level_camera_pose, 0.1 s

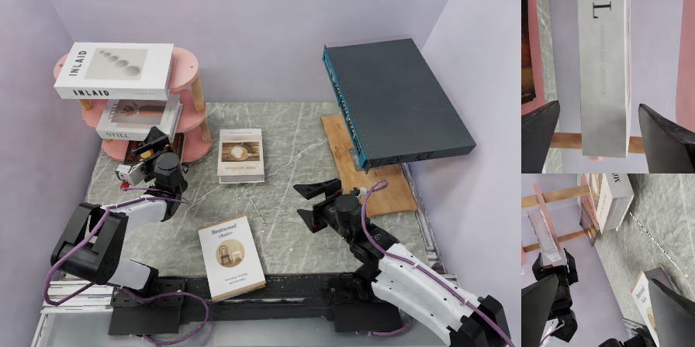R 131 803 405, -42 43 80, 19 90 -39, 88. L -299 753 571, -63 7 77, 3 -99 11, 78. Camera 966, 1 85 52, 100 -2 0
R533701351458543580519590461088 L425688393437507577503401511078

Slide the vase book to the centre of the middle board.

R533701351458544580519590461088 L426686390438506578501400508079
